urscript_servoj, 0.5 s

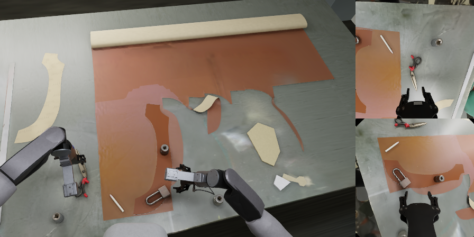R joints 26 62 -20 -130 5 54 71, 358 -147 99, 31 44 -84, 95 -19 25, 70. L joints -131 52 132 -100 -4 -39 -71, 422 258 122, 12 2 -99, -20 98 0, 44. Camera -4 -6 1191, 51 -13 -85, -7 -99 10
servoj([0.4460, 1.0876, -0.3476, -2.2729, 0.0803, 0.9470, 1.2459]) # right
rq_move(0) # right
servoj([-2.2798, 0.9115, 2.3048, -1.7403, -0.0785, -0.6856, -1.2335]) # left
rq_move(97) # left

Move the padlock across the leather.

servoj([1.1222, 0.9997, -1.0666, -2.1712, 0.0538, 0.9181, 1.3900]) # right
servoj([-2.2806, 0.9107, 2.3066, -1.7399, -0.0802, -0.6882, -1.2333]) # left
rq_move(96) # left
